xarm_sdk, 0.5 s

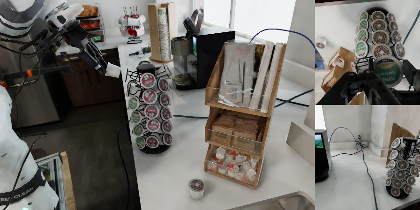R 318 156 349, 43 -18 -88, 36 93 -1, 49. Camera 200 -547 572, 34 80 -48, 89 -44 -9
arm.set_servo_cartesian([318.1, 156.0, 348.9, -179.6, 27.8, 158.9])
arm.set_gripper_position(475)

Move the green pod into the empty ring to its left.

arm.set_servo_cartesian([329.8, 157.9, 344.1, -179.8, 27.4, 158.2])
arm.set_gripper_position(376)
